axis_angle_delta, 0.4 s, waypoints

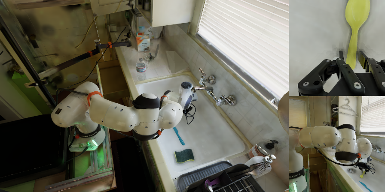R 695 122 12, 19 12 -97, -53 85 -1, 34. Camera 179 -520 1008, 18 65 -74, 96 -27 0

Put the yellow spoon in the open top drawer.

position: -0.5 0.1 0.1; rotation: -0.18 0.74 0.65 1.9; gripper: 0.0
